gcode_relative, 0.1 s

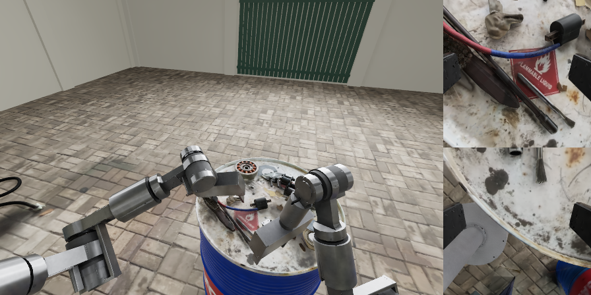R 409 -148 79, 16 9 -98, 51 -86 0, 94. L 592 -34 104, 35 -32 -88, -20 -94 26, 94. Base. Camera 55 -2 688, 83 -1 -55, -1 -100 0

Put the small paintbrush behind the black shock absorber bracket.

T1 G91 G1 X0.0 Y0.0 Z0.0 A0.0 B0.0 C0.0 S93.0
M100 (base) 4.9 -0.6 0.3
